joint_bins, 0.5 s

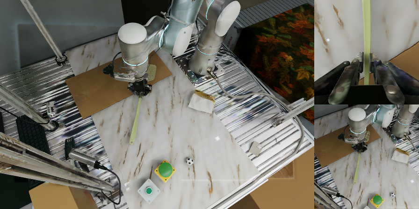R joints 7 -19 12 136 -9 64 -28, 442 45 50, -1 0 -100, 81 -59 -1, 10. Camera 613 514 895, -24 -40 -89, -88 47 2

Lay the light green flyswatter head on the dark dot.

126 131 129 126 129 124 127 0
